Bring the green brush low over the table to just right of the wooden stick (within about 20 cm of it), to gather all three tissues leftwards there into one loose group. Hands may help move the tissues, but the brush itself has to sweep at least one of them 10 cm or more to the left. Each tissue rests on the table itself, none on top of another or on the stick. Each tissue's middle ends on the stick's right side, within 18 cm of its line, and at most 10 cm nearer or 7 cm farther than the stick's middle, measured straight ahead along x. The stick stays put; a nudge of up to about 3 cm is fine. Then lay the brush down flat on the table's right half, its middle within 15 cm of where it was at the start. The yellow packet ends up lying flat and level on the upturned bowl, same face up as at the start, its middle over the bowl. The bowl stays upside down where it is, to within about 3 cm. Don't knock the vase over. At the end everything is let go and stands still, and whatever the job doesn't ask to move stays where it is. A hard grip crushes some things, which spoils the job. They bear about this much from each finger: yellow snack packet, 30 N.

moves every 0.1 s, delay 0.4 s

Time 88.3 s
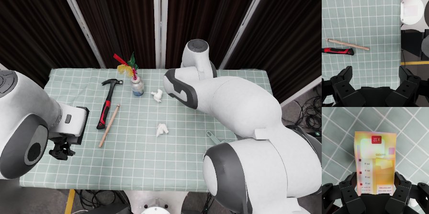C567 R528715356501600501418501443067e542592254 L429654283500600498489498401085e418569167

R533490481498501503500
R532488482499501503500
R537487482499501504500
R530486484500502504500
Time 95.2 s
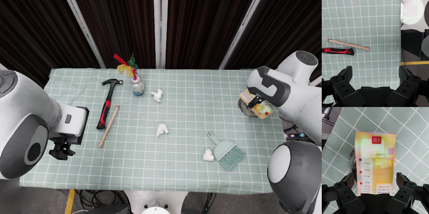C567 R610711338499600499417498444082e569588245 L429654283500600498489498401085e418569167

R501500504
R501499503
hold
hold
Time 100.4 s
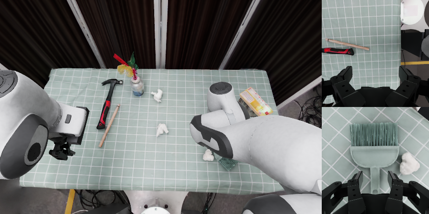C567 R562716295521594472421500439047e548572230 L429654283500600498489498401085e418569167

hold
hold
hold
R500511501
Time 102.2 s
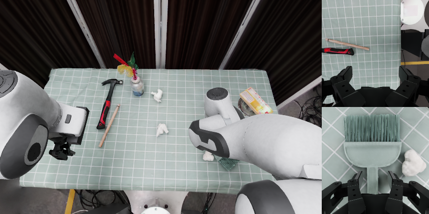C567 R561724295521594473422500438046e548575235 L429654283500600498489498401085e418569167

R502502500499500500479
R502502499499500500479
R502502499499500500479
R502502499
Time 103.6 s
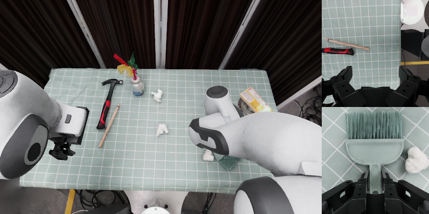C567 R561723297521594474422500438021e548575235 L429654283500600498489498401085e418569167

R486457472516493520490
R486465471518492521490
R486470472519491520490
R487472473519491520490
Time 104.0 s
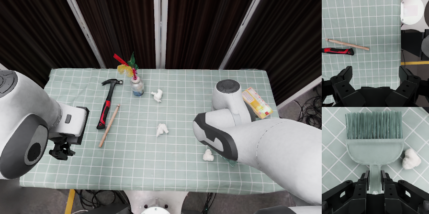C567 R562710299515597481423499436021e549569225 L429654283500600498489498401085e418569167

R487473474519492519490
R487473476520492519490
R485473477520492519490
R482473477520491519490
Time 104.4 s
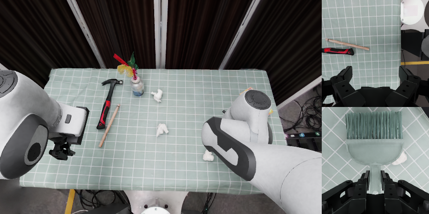C567 R559702295496600497428495430021e549563209 L429654283500600498489498401085e418569167

R481473478520491519490
R480474479520492519490
R479475480519492519490
R477478482515492517490
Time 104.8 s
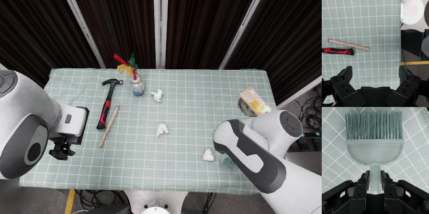C567 R558696290477596513434494425021e550561196 L429654283500600498489498401085e418569167

R477480485513493515490
R478484489509495511490
R478488491507496508490
R479491493505497506490
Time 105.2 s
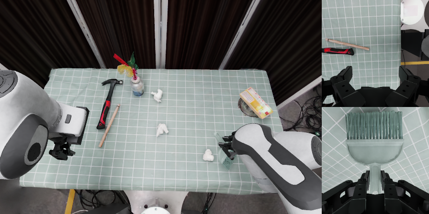C567 R558691287462589527439498421021e554561186 L429654283500600498489498401085e418569167

R480492494504497505490
R481493494503497505490
R482493494503497505490
R485493494503498504490
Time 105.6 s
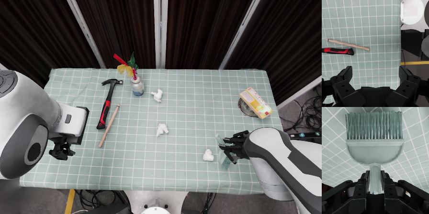C567 R557689285456584532441500419021e556562180 L429654283500600498489498401085e418569167

R491495496502499503490
R495496497
R499498499
hold
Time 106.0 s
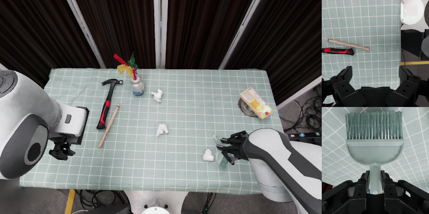C567 R554688284454582532443500418021e556562179 L429654283500600498489498401085e418569167

R501501501
R501502501
R501502501
R501502501
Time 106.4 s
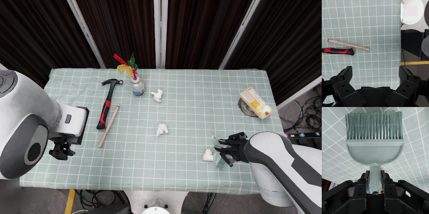C567 R552687283451581534443500418021e557563176 L429654283500600498489498401085e418569167

R501502501
R501502501
R501502501
R501502501
R501501502
R501500502
R501499502
R501499502
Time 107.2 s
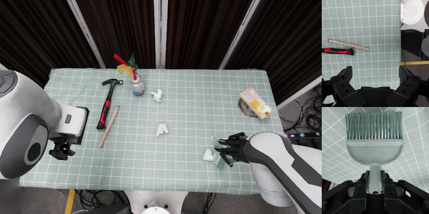C567 R552687283451581533443500418021e557563176 L429654283500600498489498401085e418569167

hold
hold
hold
hold
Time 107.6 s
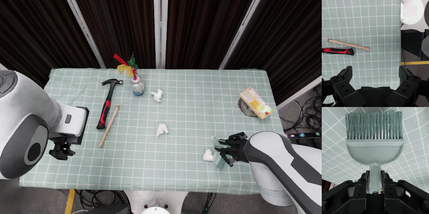C567 R552687283452581533443500418021e557563176 L429654283500600498489498401085e418569167

R498512499
R498524498
R492533500
R490539504
R482530512500499497490
R475520520500498496490
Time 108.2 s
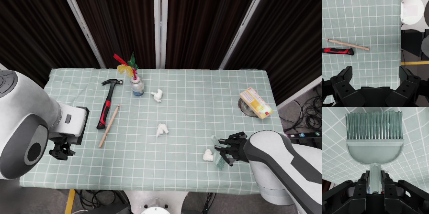C567 R552688284451580533443499418021e556563178 L429654283500600498489498401085e418569167

R482511519500498496490
R478506519500494496490
R474504518500490497490
R471503517501489497490
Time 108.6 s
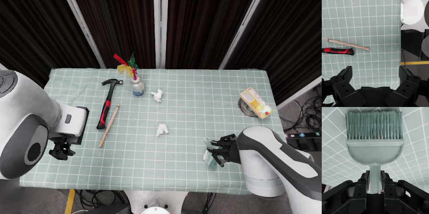C567 R545696285449579533444498417021e556562188 L429654283500600498489498401085e418569167

R464503516500488498490
R460504515500488499490
R458504515500488500490
R468504513500491500490
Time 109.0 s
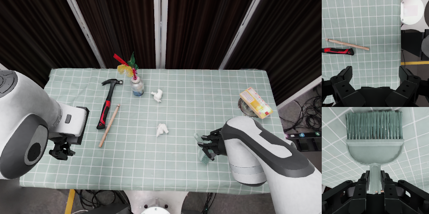C567 R537697290448580529450499413021e553562197 L429654283500600498489498401085e418569167

R468503513500493500490
R466503513500495500490
R461502514500495500490
R468502511500496500490
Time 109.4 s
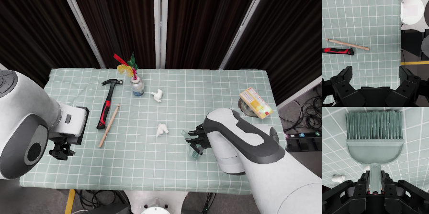C567 R526697294446581523461500408021e550562202 L429654283500600498489498401085e418569167

R466502512
R465502513500499499490
R461501515
R469501513
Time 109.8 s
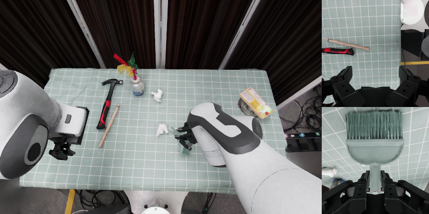C567 R513698298444581518469500405021e545563208 L429654283500600498489498401085e418569167

R469502515
R468503516500503498490
R464503518500503498490
R472503516500503497490
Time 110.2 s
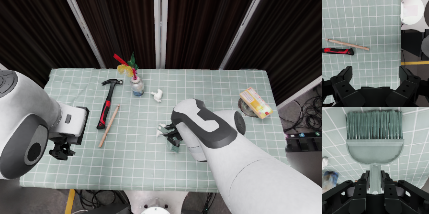C567 R502697300442580516473500404021e541564211 L429654283500600498489498401085e418569167

R470503517500504497490
R468502518501504497490
R464501519501505498490
R471502517501504498490
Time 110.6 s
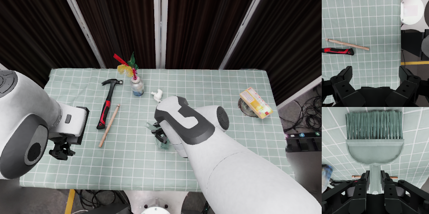C567 R489697304441580514475499403021e536566215 L429654283500600498489498401085e418569167

R470502518501505497490
R469502520501505497490
R464501521501505498490
R471501519501505498490
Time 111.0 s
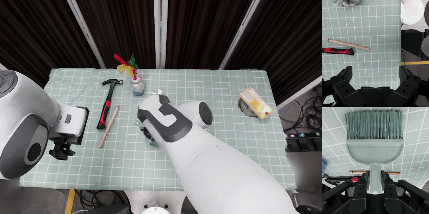C567 R477698307441580514475499403021e531568218 L429654283500600498489498401085e418569167

R469502520501505498490
R468501521501505497490
R466501522501505497490
R468501521502504497490
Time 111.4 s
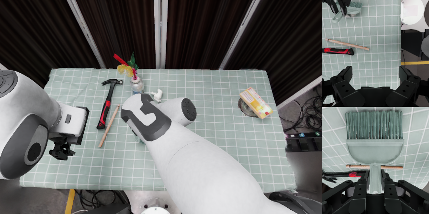C567 R467698309441580514475498403021e527570221 L429654283500600498489498401085e418569167

R473501520502504497490
R496495514502503497490
R517488509502503497490
R542475502502503497490
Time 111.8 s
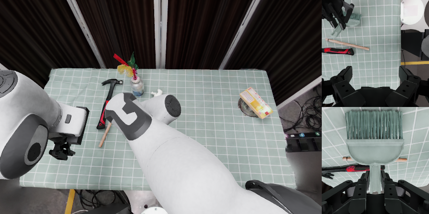C567 R454698313441580514473498404021e521573225 L429654283500600498489498401085e418569167

R560463496501503497490
R567460496501497498490
R566460496500491499490
R551469496500491500490
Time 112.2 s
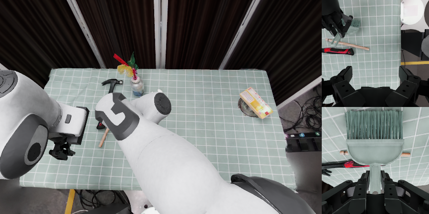C567 R449698315441580514473498404021e519575226 L429654283500600498489498401085e418569167

R543479504500485500490
R537488509500480499490
R534494517500475498490
R533496527501474499490
